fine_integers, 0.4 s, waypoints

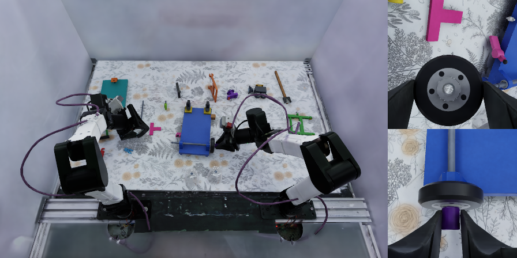R 241 -55 67, 8 91 -40, 100 -9 -2, 17. L 304 263 82, 45 -50 -74, 18 -76 63, 63. Camera -194 36 937, 50 1 -86, 0 -100 -1
24146,-5463,6650,-15941,-14372,-10177,1694,30351,26290,8164,24288,4292,5052,6326

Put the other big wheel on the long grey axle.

24129,-5468,6636,-15942,-14371,-10174,0,29856,24896,8242,23638,8552,1759,2302
